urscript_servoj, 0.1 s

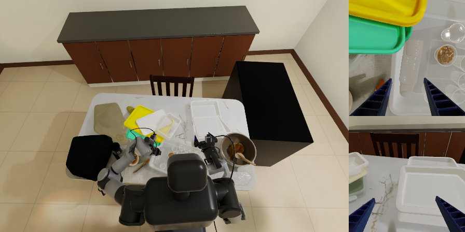R joints 11 -19 6 -136 -10 39 -80, 438 -210 173, 96 16 -25, 16 -99 -2, 103. L joints -36 47 -26 -122 57 96 50, 347 141 97, 21 -22 -95, -30 -94 15, 56. Camera -88 31 1330, 52 -4 -85, -7 -100 0
servoj([0.1868, -0.3373, 0.1028, -2.3651, -0.1696, 0.6803, -1.4010]) # right
rq_move(0) # right
servoj([-0.6282, 0.8231, -0.4587, -2.1344, 0.9940, 1.6767, 0.8676]) # left
rq_move(117) # left

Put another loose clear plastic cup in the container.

servoj([-0.3950, 0.8600, -0.2415, -2.2231, 0.8974, 1.7108, 0.7175]) # left
rq_move(120) # left
